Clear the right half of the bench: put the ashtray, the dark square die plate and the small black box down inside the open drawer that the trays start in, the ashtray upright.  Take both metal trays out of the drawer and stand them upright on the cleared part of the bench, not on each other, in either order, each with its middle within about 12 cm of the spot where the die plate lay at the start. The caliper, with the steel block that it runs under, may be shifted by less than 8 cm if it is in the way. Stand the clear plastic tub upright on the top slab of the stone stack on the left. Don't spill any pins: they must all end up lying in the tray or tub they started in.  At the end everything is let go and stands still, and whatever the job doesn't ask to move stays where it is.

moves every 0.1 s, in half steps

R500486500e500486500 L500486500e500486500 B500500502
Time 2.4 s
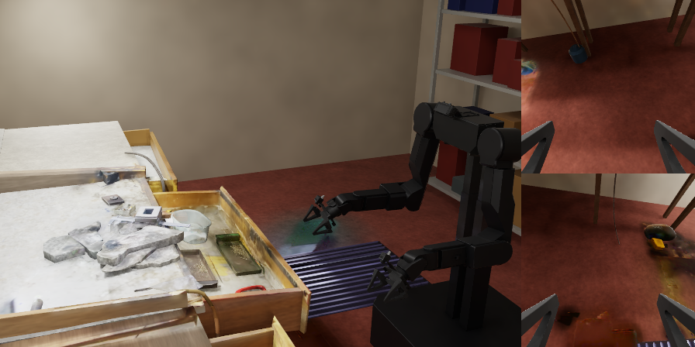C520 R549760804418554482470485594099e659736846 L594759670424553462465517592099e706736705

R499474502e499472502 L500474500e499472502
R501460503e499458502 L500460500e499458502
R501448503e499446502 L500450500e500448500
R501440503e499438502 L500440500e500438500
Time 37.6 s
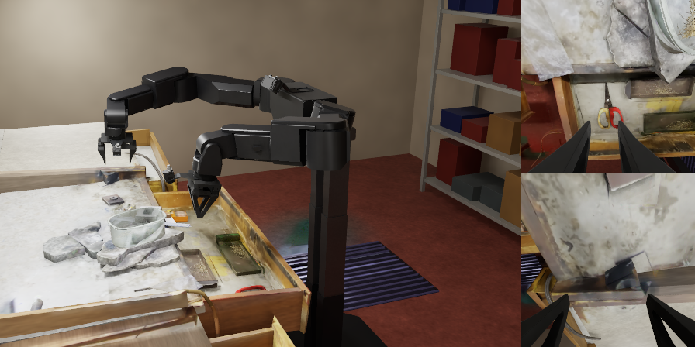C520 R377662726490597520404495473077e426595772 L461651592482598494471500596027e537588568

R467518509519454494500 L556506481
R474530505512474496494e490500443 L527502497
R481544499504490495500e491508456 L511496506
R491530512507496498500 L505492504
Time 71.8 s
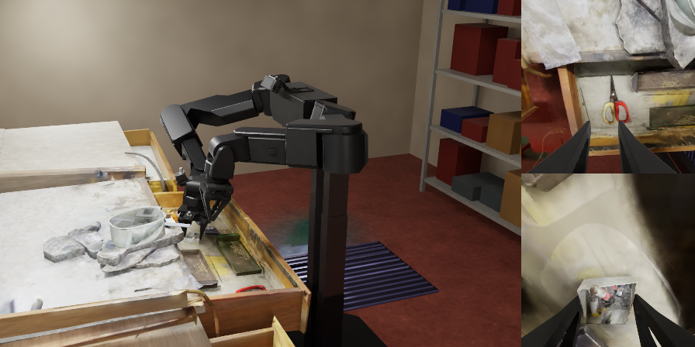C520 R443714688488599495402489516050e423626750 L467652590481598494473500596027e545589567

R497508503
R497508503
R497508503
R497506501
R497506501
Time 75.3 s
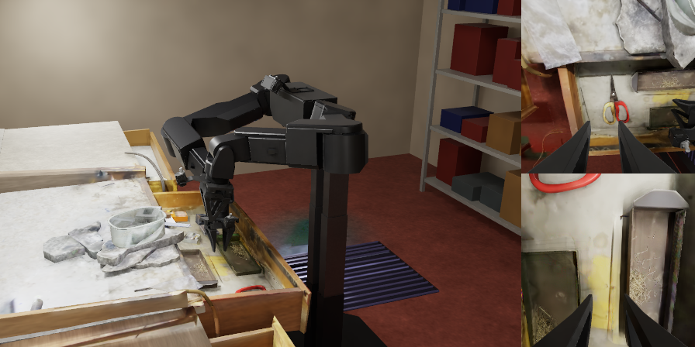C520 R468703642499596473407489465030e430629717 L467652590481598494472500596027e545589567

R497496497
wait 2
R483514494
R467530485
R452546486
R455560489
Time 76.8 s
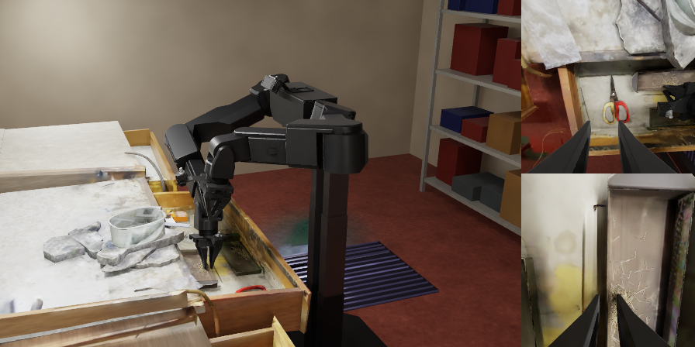C520 R460715639498596473407488465009e432634716 L467652590481598494472500596027e545589567

R500498500501502498483
hold
hold
hold
R515480506
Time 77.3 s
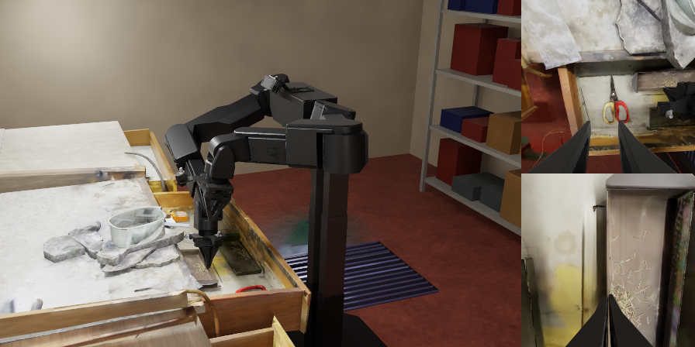C520 R459715639498596473407489466002e432634716 L467652590481598494472500596027e545589567

R528458511
R549438512496496499498
R550428515496494499498
R526446510496494500498
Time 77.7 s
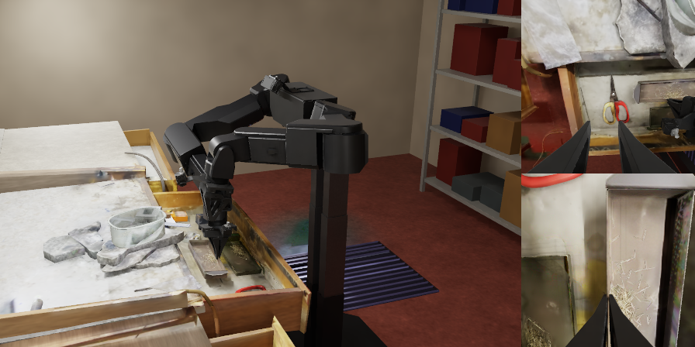C520 R467708641499597474406491467002e431634717 L467652590481598494472500596027e545589567

R506466500496494500498
R496486500
R493488502e497498507
R491488501
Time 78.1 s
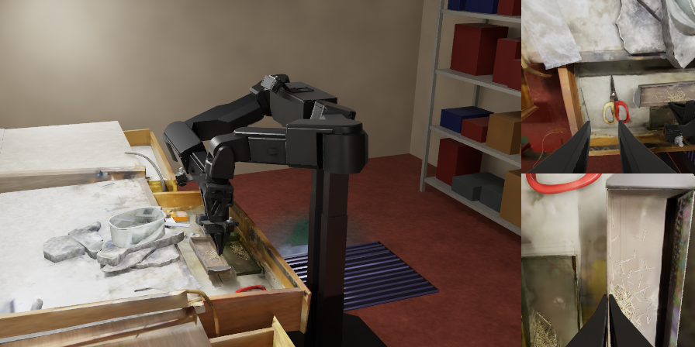C520 R468705641500596473407491466002e430632717 L467652590481598494472500596027e545589567

R493492502
R499496502
R502496501
hold
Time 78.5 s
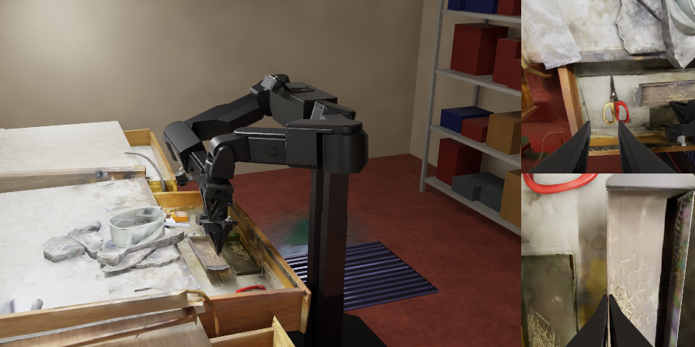C520 R467704641500596473407490466002e430632718 L467652590481598494472500596027e545589567

hold
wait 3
R501480509
R506462519
R507424539
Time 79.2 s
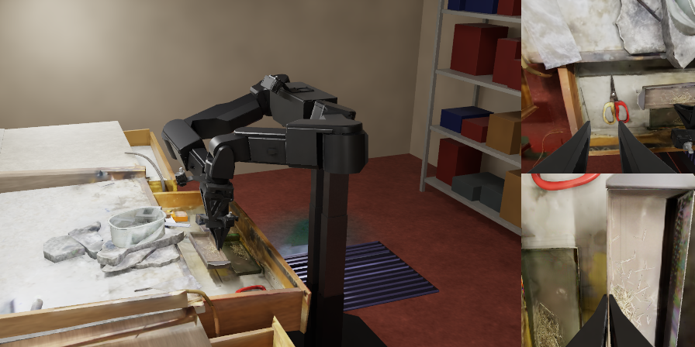C520 R468700644499596474407490465002e429630721 L467652590481598494472500596027e545589567

R507400554501500498498
R500384568
R492380572
R470388579500498496498
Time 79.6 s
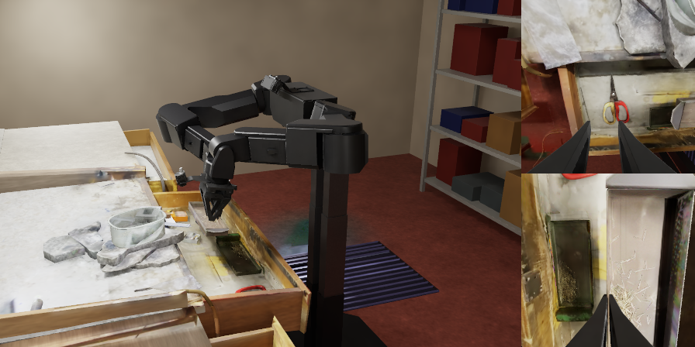C520 R466679658501597475407492465002e424618734 L467652590481598494472500596027e545589567

R453394578
R419412572499504497498
R405424569e502420618
R382448562501506498498e511432607
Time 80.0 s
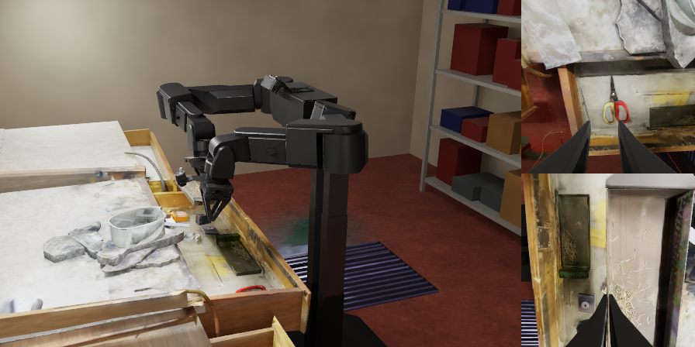C520 R454663673504597476408494461002e422605756 L467652590481598494472500596027e545589567

R360462554504508501498
R348490545506512496498
R346500540504512495498
R341506536503514497498
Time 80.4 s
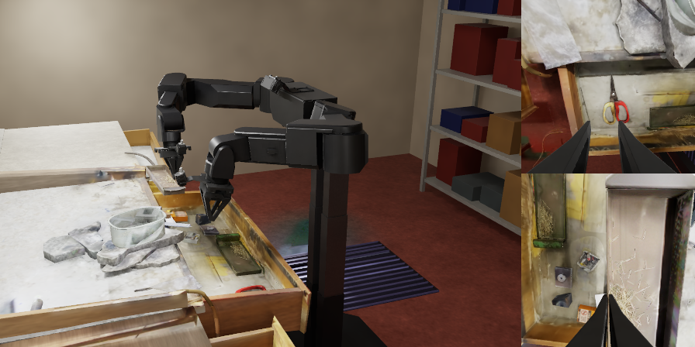C520 R429660682506597478409496459002e424599768 L467652590481598494472500596027e545589567

R340510538503514497498
R340516538503514497498
R338520539503516497498
R341534540503514497499
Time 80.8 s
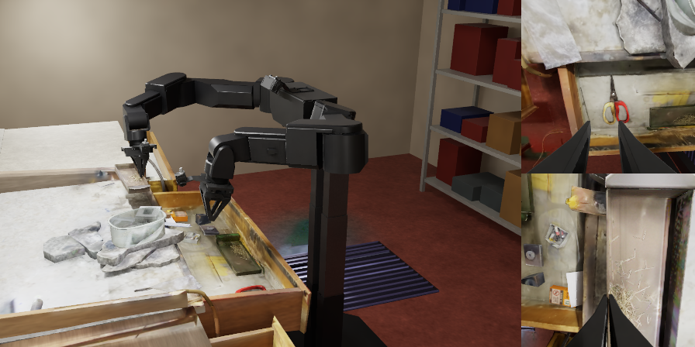C520 R401661690507598479409498460002e424600767 L467652590481598494473500596027e545589567

R350546535503512497498
R375568530504514495498
R396582525502514494498
R439574513500512494498
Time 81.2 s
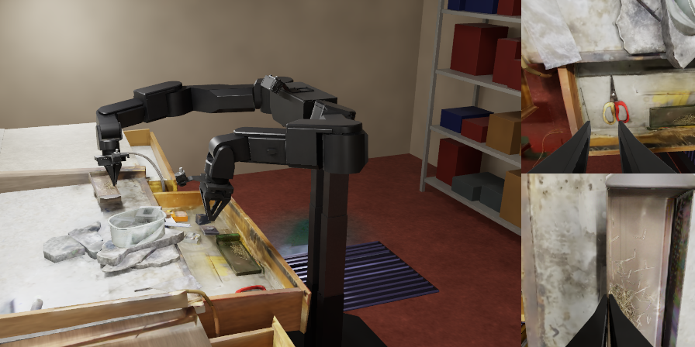C520 R380672696506598482408499461002e422605756 L467652590481598494473500596027e545589567

R473558505500512496498
R494542500498506495498
R501540496498504495498
R502530494
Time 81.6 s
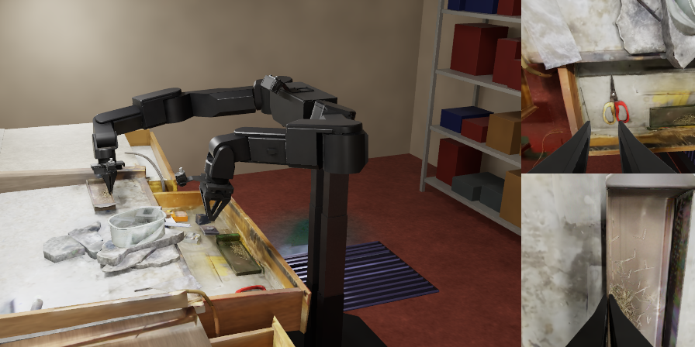C520 R377679696507598482407499464002e422610753 L467652590481598494473500596027e545589567

R507518494
R502510494
R502510494
R502510494
R504510495
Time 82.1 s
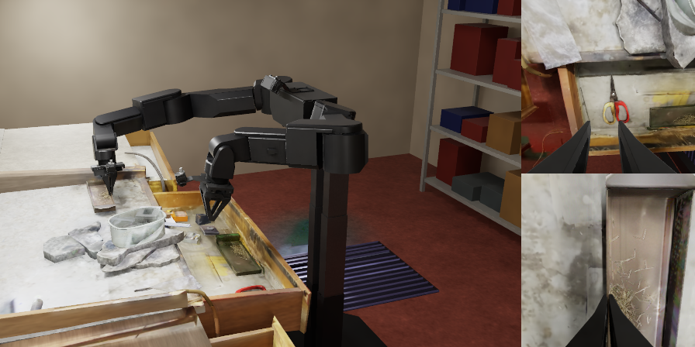C520 R377679696507598481407500464002e422610752 L467652590481598494473500596027e545589567

R505510498
R502508501
hold
hold
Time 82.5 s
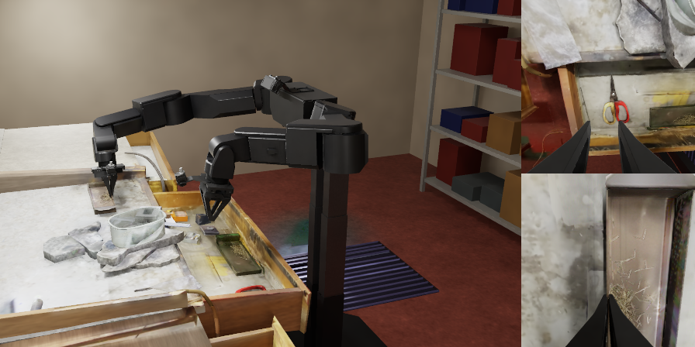C520 R377681696508598481406501465002e422611752 L467652590481598494473500596027e545589567

hold
hold
R501500498500500500516
R501500498500500500516
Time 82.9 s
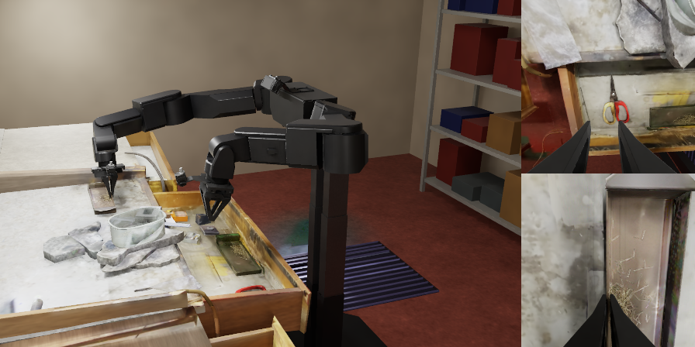C520 R377680696508598481406501465009e422611752 L467652590481598494473500596027e545589567

R502500501500500500514
hold
hold
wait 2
R503480499
